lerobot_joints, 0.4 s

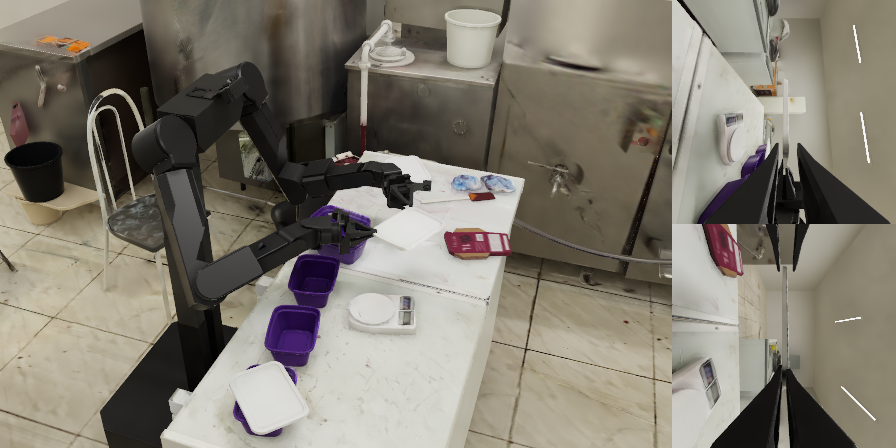R joints -35 29 62 -102 47 4 38, 498 -31 199, 92 39 0, 0 1 100, 4. L joints 25 -7 0 84 97 19 -55, 555 123 202, 60 -80 0, 0 0 100, 21. Camera 934 -1451 1240, -29 77 -56, 93 36 0
{"right_j1.pos": -35.0, "right_j2.pos": 28.8, "right_j3.pos": 62.5, "right_j4.pos": -102.0, "right_j5.pos": 46.6, "right_j6.pos": 4.1, "right_j7.pos": 37.5, "right_grip.pos": 4, "left_j1.pos": 25.2, "left_j2.pos": -7.1, "left_j3.pos": 0.4, "left_j4.pos": 83.9, "left_j5.pos": 96.7, "left_j6.pos": 19.1, "left_j7.pos": -55.5, "left_grip.pos": 21}

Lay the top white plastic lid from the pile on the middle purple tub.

{"right_j1.pos": -34.9, "right_j2.pos": 28.9, "right_j3.pos": 62.5, "right_j4.pos": -102.2, "right_j5.pos": 46.7, "right_j6.pos": 3.9, "right_j7.pos": 37.5, "right_grip.pos": 0, "left_j1.pos": 23.2, "left_j2.pos": -9.3, "left_j3.pos": 2.0, "left_j4.pos": 86.4, "left_j5.pos": 98.4, "left_j6.pos": 20.0, "left_j7.pos": -57.2, "left_grip.pos": 22}
